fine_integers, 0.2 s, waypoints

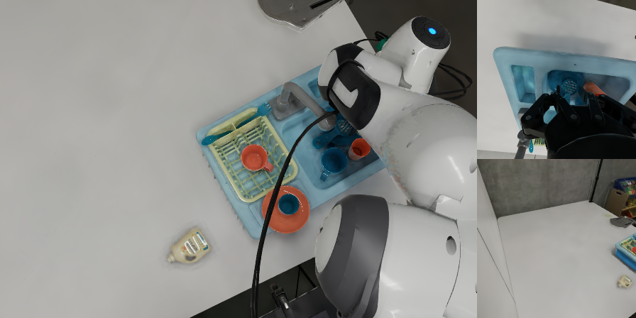R 478 -411 79, -2 21 -98, -99 -16 -1, 50. Camera 284 -49 1097, 22 -11 -97, -45 -89 0
47829,-41146,7931,-22702,19382,2293,5032

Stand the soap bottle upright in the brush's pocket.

47722,-40451,12592,-23156,19846,2083,4953
